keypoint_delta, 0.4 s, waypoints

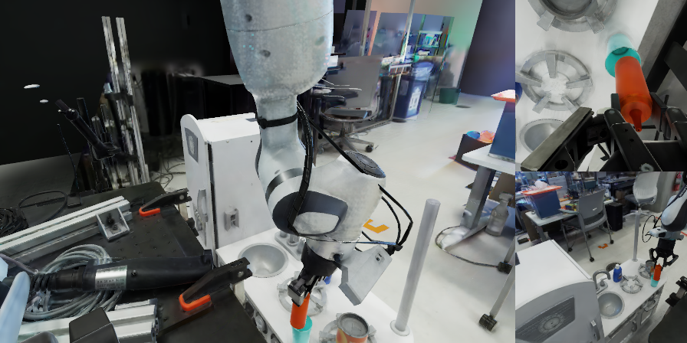R 96 497 462, -20 97 17, -67 0 -74, 33. Camera 647, 0 41 91, 100 0 0

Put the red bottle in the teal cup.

R503556501482500475525501523
